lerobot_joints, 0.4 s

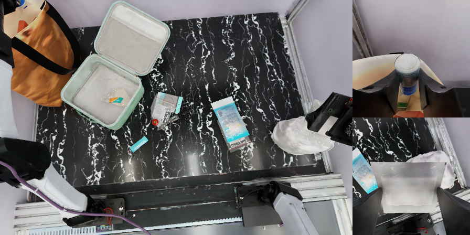R joints -26 58 73 -64 -1 -1, 215 -403 272, 61 -26 -75, -40 -92 0, 85. L joints 11 127 126 -4 0 -7, 651 438 344, 98 20 -9, 21 -97 12, 28. Camera 146 3 768, 22 -2 -97, -9 -100 0
{"right_j1.pos": -25.7, "right_j2.pos": 58.3, "right_j3.pos": 73.4, "right_j4.pos": -64.1, "right_j5.pos": -1.3, "right_j6.pos": -1.5, "right_grip.pos": 98, "left_j1.pos": 11.2, "left_j2.pos": 127.1, "left_j3.pos": 126.5, "left_j4.pos": -4.4, "left_j5.pos": 0.2, "left_j6.pos": -7.3, "left_grip.pos": 32}

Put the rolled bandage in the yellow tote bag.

{"right_j1.pos": -25.7, "right_j2.pos": 58.3, "right_j3.pos": 73.4, "right_j4.pos": -64.1, "right_j5.pos": -1.3, "right_j6.pos": -1.5, "right_grip.pos": 91, "left_j1.pos": 11.5, "left_j2.pos": 133.0, "left_j3.pos": 131.0, "left_j4.pos": -0.6, "left_j5.pos": 1.5, "left_j6.pos": -7.3, "left_grip.pos": 0}
